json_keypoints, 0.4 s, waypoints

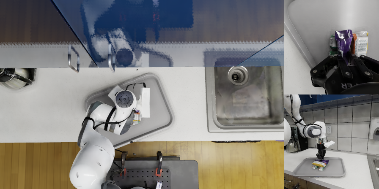R 466 47 49, -1 0 -100, -100 0 1, 20. Camera 360 -14 1414, 12 -1 -99, 0 -100 1
{"arm": {"points": [467.1, 46.7, 169.0, 485.8, 46.6, 48.8, 445.7, 46.6, 49.2]}}

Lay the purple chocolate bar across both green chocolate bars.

{"arm": {"points": [473.2, 45.7, 166.9, 482.6, 45.7, 46.9, 462.6, 45.6, 47.0]}}
